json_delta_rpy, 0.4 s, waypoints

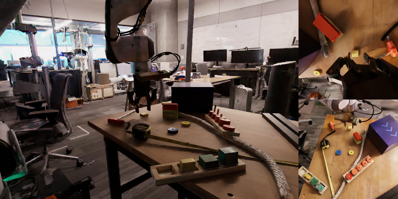R 570 336 31, 0 1 -100, -98 18 0, 50. Camera 64 -311 258, 63 75 -22, 76 -65 -3

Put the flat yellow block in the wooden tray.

{"arm": {"position": {"x": 3.9, "y": 0.2, "z": -15.1}, "rotation": {"roll": -0.5, "pitch": 0.4, "yaw": 1.0}, "grip": 0.56}}
